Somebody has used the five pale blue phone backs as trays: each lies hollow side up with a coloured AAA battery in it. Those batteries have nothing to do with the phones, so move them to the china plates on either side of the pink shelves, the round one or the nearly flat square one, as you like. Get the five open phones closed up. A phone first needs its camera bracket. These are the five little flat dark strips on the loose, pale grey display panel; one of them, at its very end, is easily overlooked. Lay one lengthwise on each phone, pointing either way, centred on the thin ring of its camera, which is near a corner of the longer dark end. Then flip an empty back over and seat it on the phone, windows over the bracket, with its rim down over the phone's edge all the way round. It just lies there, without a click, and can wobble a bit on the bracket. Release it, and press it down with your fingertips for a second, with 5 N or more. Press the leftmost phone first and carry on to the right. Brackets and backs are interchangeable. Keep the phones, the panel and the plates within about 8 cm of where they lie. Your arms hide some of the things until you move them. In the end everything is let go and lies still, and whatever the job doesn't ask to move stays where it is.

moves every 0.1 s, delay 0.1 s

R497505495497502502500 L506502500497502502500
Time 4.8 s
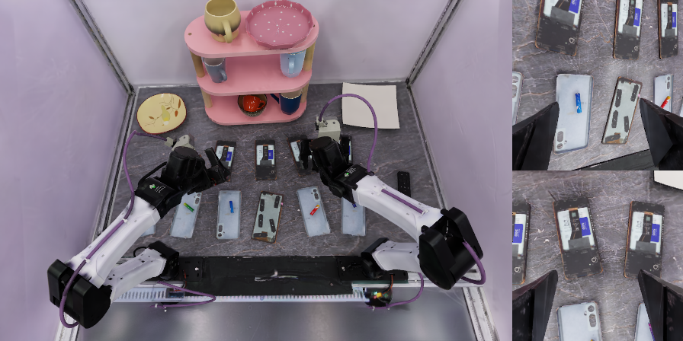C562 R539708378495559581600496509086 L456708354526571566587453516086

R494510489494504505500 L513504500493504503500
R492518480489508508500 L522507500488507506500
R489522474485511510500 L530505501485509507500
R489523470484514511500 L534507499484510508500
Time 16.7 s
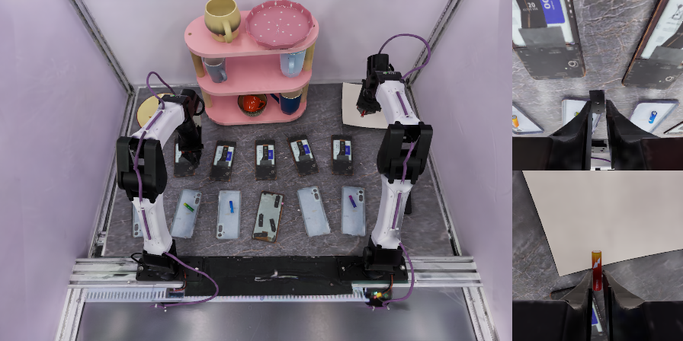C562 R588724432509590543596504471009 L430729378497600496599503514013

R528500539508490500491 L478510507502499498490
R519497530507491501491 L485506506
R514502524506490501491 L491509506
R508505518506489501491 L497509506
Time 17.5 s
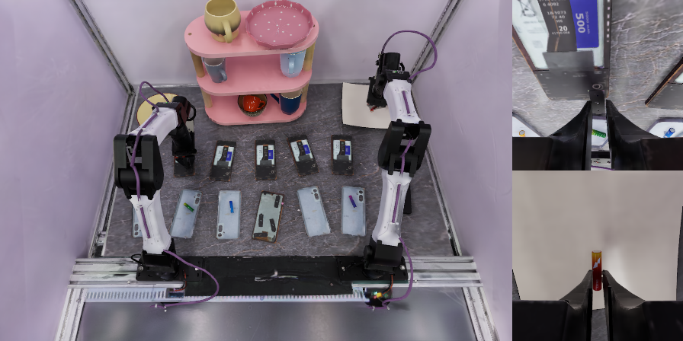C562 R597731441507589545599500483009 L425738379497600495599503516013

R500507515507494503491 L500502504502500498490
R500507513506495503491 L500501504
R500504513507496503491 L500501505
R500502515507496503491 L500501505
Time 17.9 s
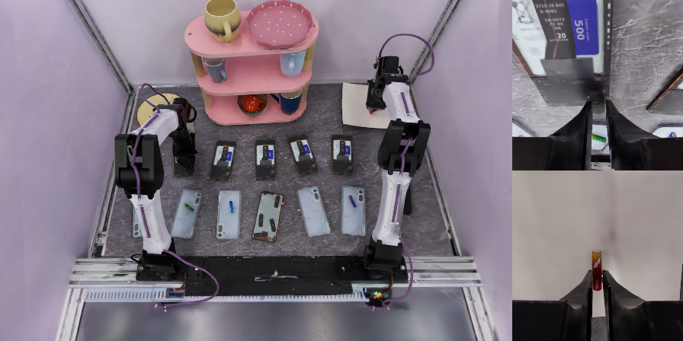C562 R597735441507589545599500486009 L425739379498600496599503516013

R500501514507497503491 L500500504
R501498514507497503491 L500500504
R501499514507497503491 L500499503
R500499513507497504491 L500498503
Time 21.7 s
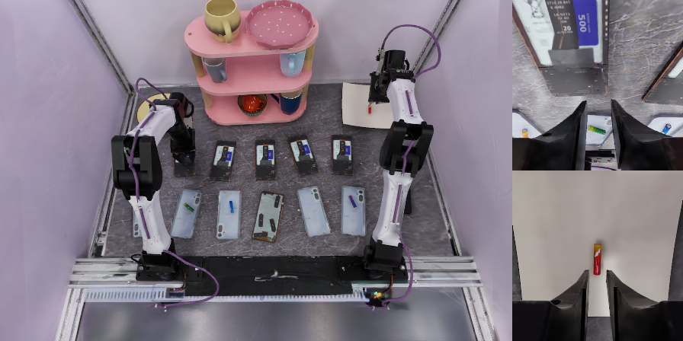C562 R596726441501587550600502494017 L425730381499600500599501515024

R473456461499493501500 L539486485497504501500
R474460462501494500500 L540494484497503501500
R475468461501495500500 L537495485
R477475458500495500500 L536495486
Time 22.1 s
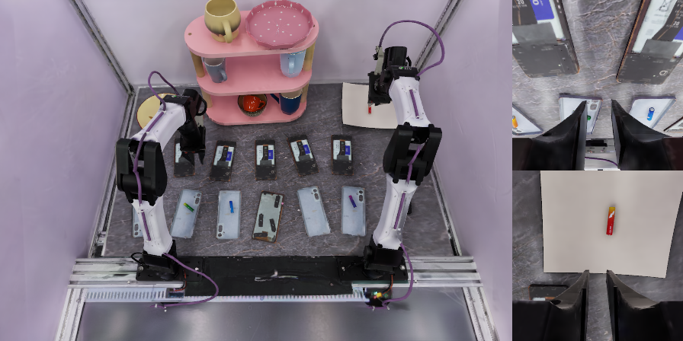C562 R589715429498588548600503500017 L437727377499600498599501510024

R479477460501495500500 L535496483499500501500
R480478460502495500500 L536498481
R480480460503495501500 L535500479
R481483460503496501500 L534501477498500501500
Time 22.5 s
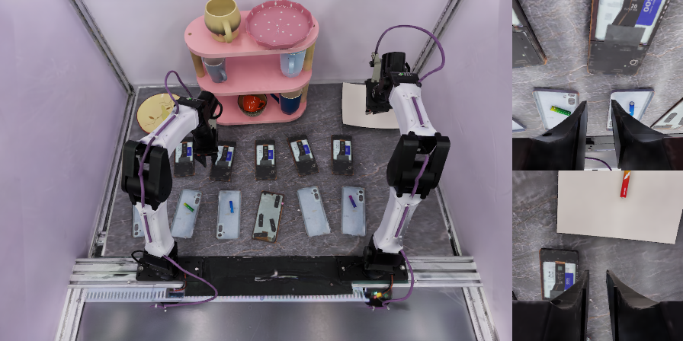C562 R583709416496589546600503504017 L448726373499600499600501508024

R481486460504496501500 L533501477
R482489460503496500500 L532500477
R483493459503496500500 L533501477499500501500
R484496459503496500500 L532502476
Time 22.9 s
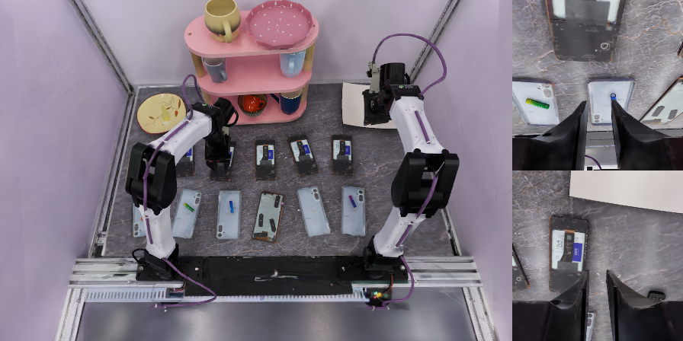C562 R578706402494589546600503508017 L457725366499600498600501507024

R485499458503496500500 L532502476
R486504457503496501511 L531502475500500501505
R487506458503496501511 L530502475501500501505
R488509459502496501508 L529503474
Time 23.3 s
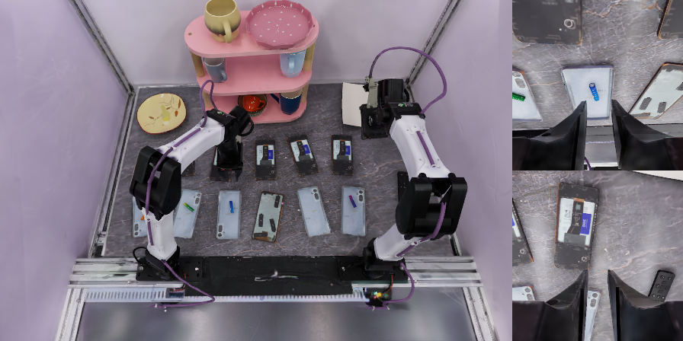C562 R575706387493588546599503511027 L466725359498600497600502505028

R488512460502496500500 L529503474501500500500
R488516461502495500500 L528504475
R489519460502495500500 L527504474501500500500
R491522461502496500500 L527505473
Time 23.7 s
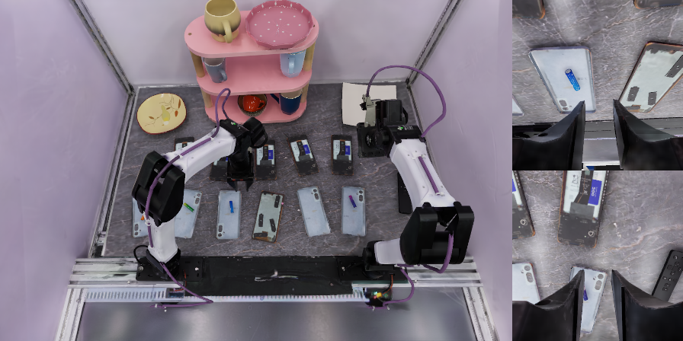C562 R572710374491589546599502514028 L474726350498600497600502504028

R492523463502496501500 L526505471501500500500
R492525464501495501500 L525506471
R493529465501495501500 L524507470501500500500
R493532467501494501500 L523509470502500500500
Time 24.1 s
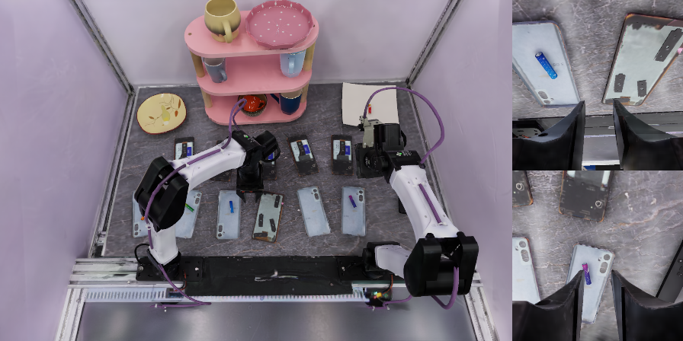C562 R570716361490588546598503518028 L481727341497600497600503502028

R493533469501494500500 L521510471502501500500
R494525479501496500500 L516508480
R495523488501495500500 L511512489
R497523494501495501500 L508515496502500500500
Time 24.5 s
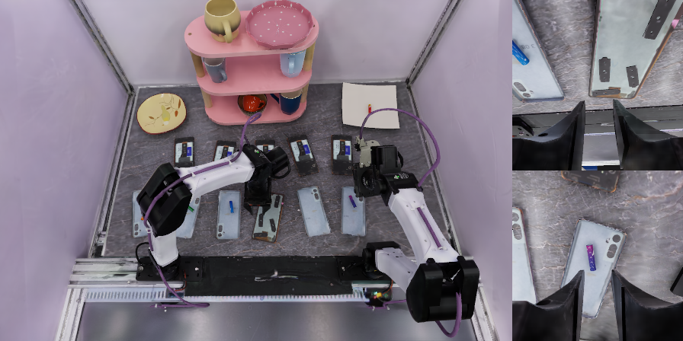C562 R569723352488588545598502522028 L486729333498600497600502499028

R498526494500495501500 L505518497
R497525493500495501500 L505518498
R498517497502496501500 L505515499
R498514500502497501500 L505515499501502501500
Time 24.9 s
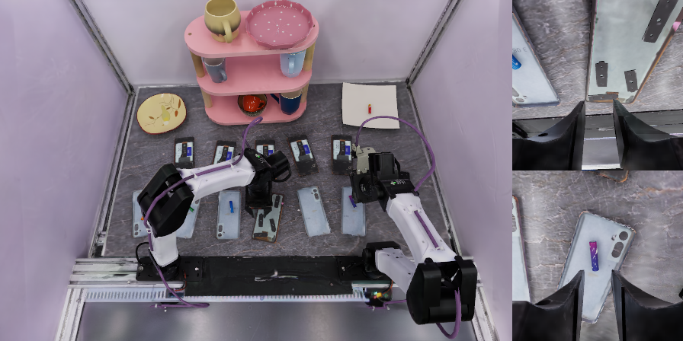C562 R568729350486589543596503526028 L486732332498600498600502500028

R499513501502498501500 L504515499
R499515500 L503516498
R500518499500498501500 L502518498500502502500
R500516498 L502516498500502503500
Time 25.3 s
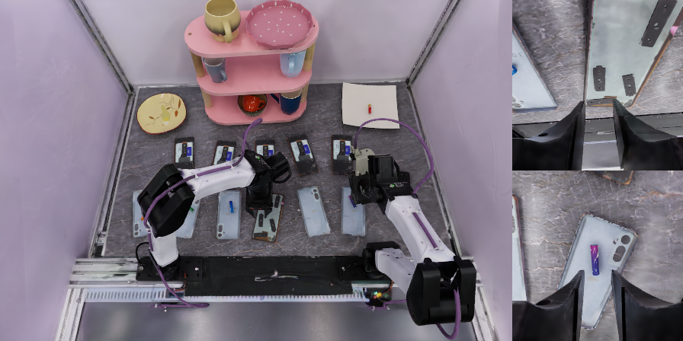C562 R568731351485588544596503528028 L486733333500600499600500500028

R500515499 L502517498500502503500
R500515498 L502517498500502503500
R500514498 L501517497499502503500
R500513497 L500516497499502504500
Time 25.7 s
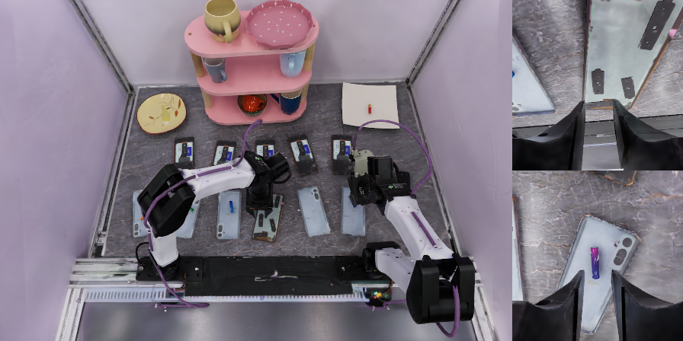C562 R568732351484588545596502529028 L487734333501600499600499500028

R501511497 L501515497499502504500
R501510497 L500514497499502504500
R501511496 L500514497499502504500
R501511496 L501511497499502503500
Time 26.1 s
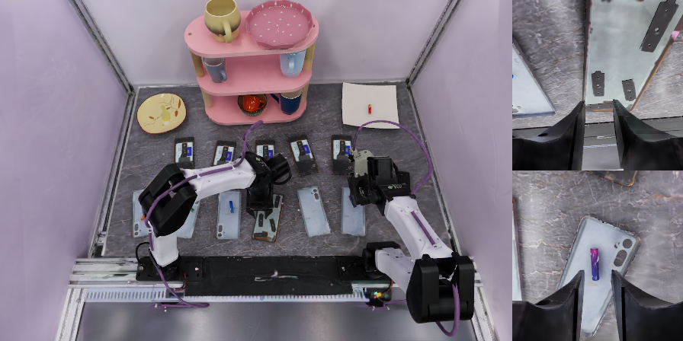C562 R568733351484588545596502529028 L487736332499600498600501500028

R500509496 L501507499
R500505498 L500502501
hold
hold
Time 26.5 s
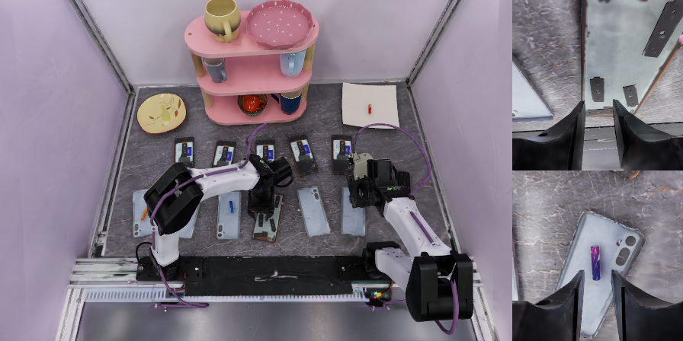C562 R568735350483588544596503529028 L487738332498600497600502499028

hold
hold
hold
R499503499500498499500 L499502503
R499507498500497499500 L498504505501499500500
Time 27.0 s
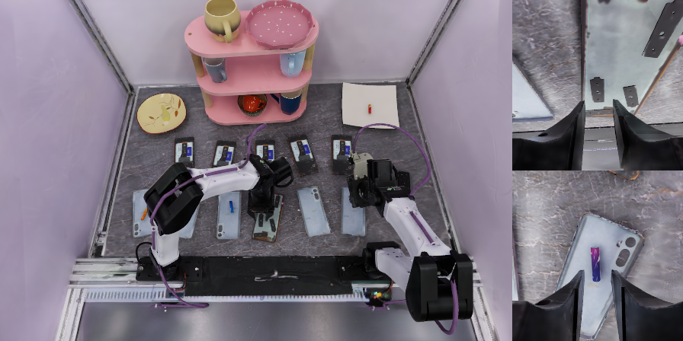C562 R568735350483588544596503529028 L487738332498600498600502498028

R499509499500497500500 L499507504
R499510500 L499509502
R499508502 L498510501
R499505502 L498509500
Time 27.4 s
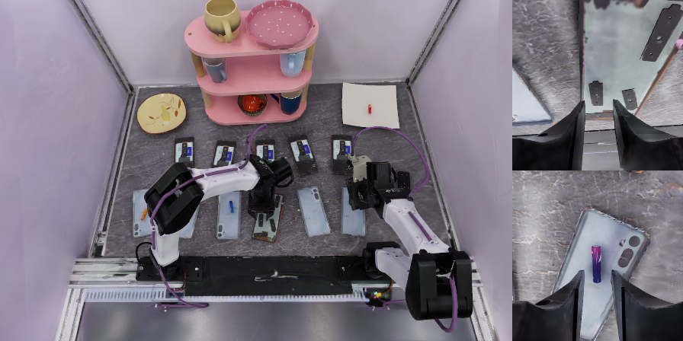C562 R568739349483589543595504531028 L487739332498600499600502498028

R499503503 L498508501
R499504503 L498508501
R499505502 L498508501
R499506501 L498507500
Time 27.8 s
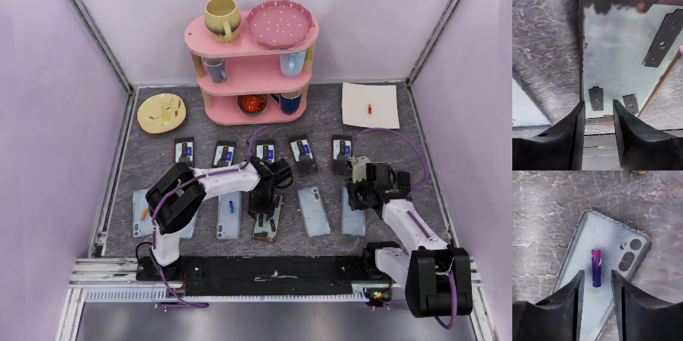C562 R567740350482588543595503532028 L487741332498600499600502498028

R499504501 L498505500
R499502502 L498504500
L497503500
L497503500
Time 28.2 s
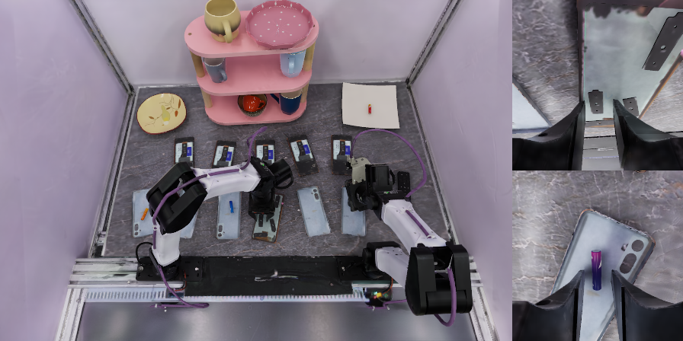C562 R567741350482588544595503532028 L488742333498600499600502498028

L497503500
L498502501
hold
hold
R499500500500500500472 L499501501499500500472
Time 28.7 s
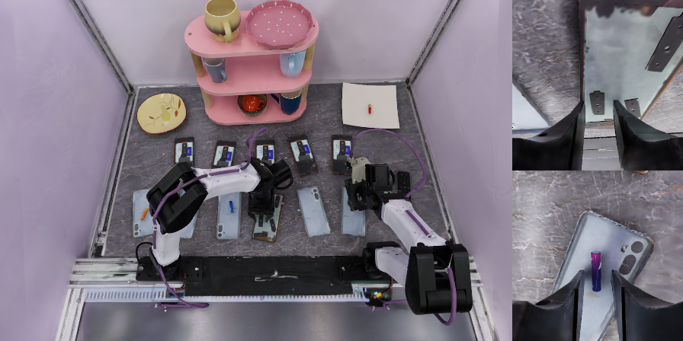C562 R567741350482588544595503532028 L487742332498600499600502498028

R499500500500500500472 L499501500499500500472
R500500500500500500483 L499501500500500500483
R500500500500500500491 L499501499500500500488
R500500500500500500491 L499501499500500501488
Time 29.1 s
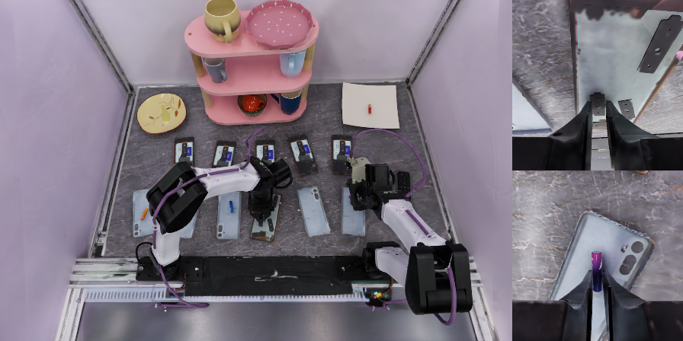C562 R567741350482588544595503532009 L487742333498600499600502499013

R500500500500500500491 L499501499500500501488
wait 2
R500486500500501500491 L500492499
R499473501500502500491 L500484499
R500453509500505500491 L500470499
R502436520501508499491 L501457500
R503434534501509499491 L504445502
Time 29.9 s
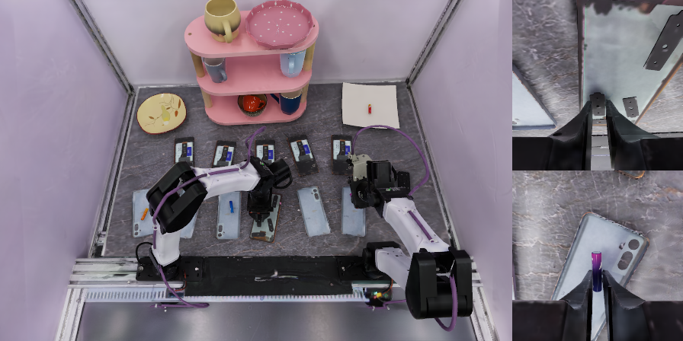C562 R567731353482587546595504530009 L486740332495600497600505499013

R506443539498509499491 L504438502501501497490
R508461536495508499491 L499445507501501497490
R509470534495508499491 L494455513501501497490
R510472532497508499491 L489466519
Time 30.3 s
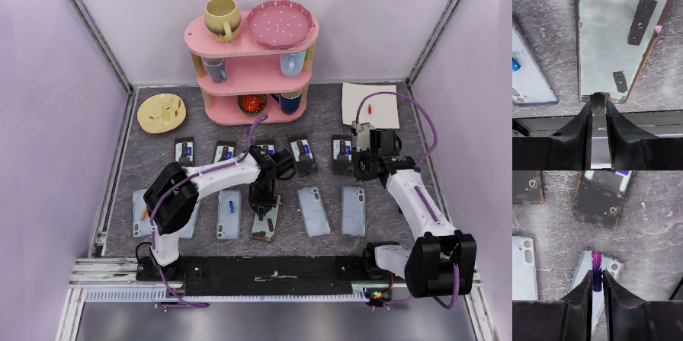C562 R567717367484587546596504526009 L487728335496600498600504498013

R510479522498507499491 L491474514
R511480525499507498491 L493477516501502498490
R512480528499506498491 L493481518501503497490
R513477538500507498491 L492483524501503497490
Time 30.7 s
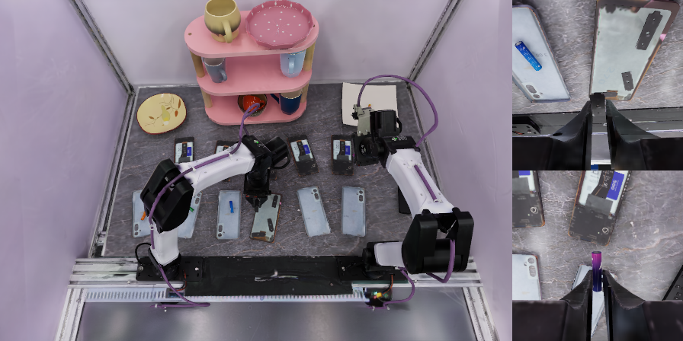C562 R567712376485588545597504523009 L484725340496600498600504498013

R512480529501506499491 L494486519501502498490
R512483529501506499491 L493489519
R513485530500506499491 L493491518500503498490
R514483541500507499491 L490491523500502498490
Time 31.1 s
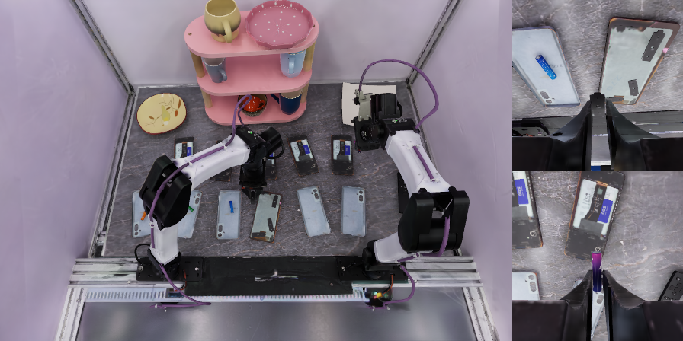C562 R569709386486588546598504521009 L481725346496600498600504498013

R513485531500506499491 L493490519
R514488529500506499491 L493490519500502498490
R515489530500506498491 L493491518501503497490
R517489540501507498491 L490491522501503497490
